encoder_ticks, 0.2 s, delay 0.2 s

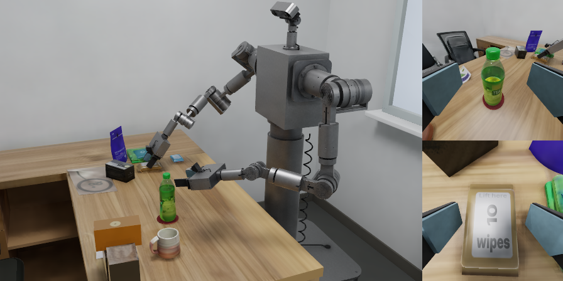R joints 128 -55 19 69 21 -39 -123, 534 -468 41, 58 0 -81, 0 -100 0, 82. L joints -88 -86 136 -99 6 20 -8, 499 105 198, 71 -66 -25, -68 -73 0, 82. Torso joints 45. Base. Camera 887 1582 908, -30 -89 -34, -95 32 0
3504,1419,2268,2833,2292,1608,648,82,1041,1069,3590,926,2116,2272,1959,82,45,0,0,2048

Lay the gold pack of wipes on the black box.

3494,1400,2263,2786,2278,1643,653,77,1041,1069,3590,926,2116,2272,1959,82,45,0,0,2048
